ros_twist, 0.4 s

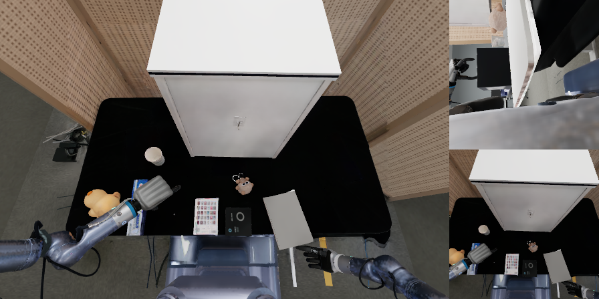R 116 -328 4, 50 85 -17, -8 -15 -99, 42, tips -8 96 118, -21 130 142, -21 85 84, -35 80 71, -51 87 61. L 303 194 160, -1 1 -100, 71 -71 -1, 91, tips -18 83 133, -13 159 136, 6 84 83, 22 84 71, 39 90 64. Camera 193 -25 891, 38 0 -93, -1 -100 0

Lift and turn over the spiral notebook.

right_twist: {linear: {x: 0.029, y: 0.048, z: -0.001}, angular: {x: 0.00, y: 0.01, z: -0.02}}
right_gripper: {position: 0.040}
right_thumb: {thumb_x: 0.000, thumb_y: 0.000, thumb_z: 0.000}
right_index: {index_x: 0.000, index_y: 0.000, index_z: 0.000}
right_middle: {middle_x: 0.000, middle_y: 0.000, middle_z: 0.000}
right_ring: {ring_x: 0.000, ring_y: 0.000, ring_z: 0.000}
right_little: {little_x: 0.000, little_y: 0.000, little_z: 0.000}
left_twist: {linear: {x: 0.000, y: 0.000, z: 0.000}, angular: {x: 0.00, y: 0.00, z: 0.00}}
left_gripper: {position: 0.095}
left_thumb: {thumb_x: 0.000, thumb_y: 0.000, thumb_z: 0.000}
left_index: {index_x: 0.000, index_y: 0.000, index_z: 0.000}
left_middle: {middle_x: 0.000, middle_y: 0.000, middle_z: 0.000}
left_ring: {ring_x: 0.000, ring_y: 0.000, ring_z: 0.000}
left_little: {little_x: 0.000, little_y: 0.000, little_z: 0.000}
